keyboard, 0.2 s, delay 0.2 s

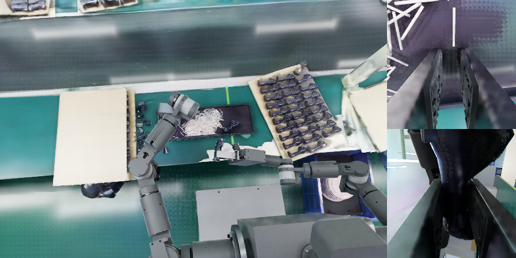R 100 946 162, -96 -27 6, -27 96 2, 17. L -64 1119 373, 1 99 10, -100 0 9, 12. Camera 1139, 0 96 27, 100 0 0

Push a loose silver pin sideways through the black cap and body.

R> x17 L> f1 s1 x1
